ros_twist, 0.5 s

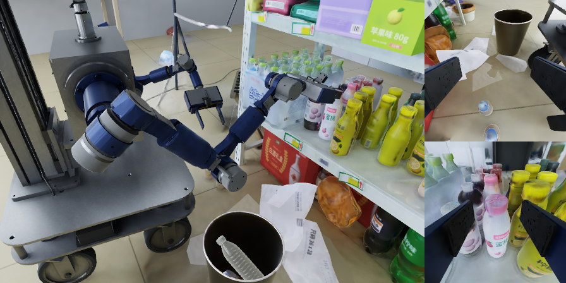R 743 -165 574, 93 16 -34, 17 -99 0, 55. L 409 113 370, 0 -87 -50, -100 0 0, 86. Camera 6 -865 998, 31 76 -56, 93 -38 0

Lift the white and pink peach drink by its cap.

right_twist: {linear: {x: 0.049, y: 0.005, z: -0.022}, angular: {x: 0.00, y: 0.00, z: 0.00}}
right_gripper: {position: 0.054}
left_twist: {linear: {x: 0.000, y: 0.000, z: 0.000}, angular: {x: 0.00, y: 0.00, z: 0.00}}
left_gripper: {position: 0.086}
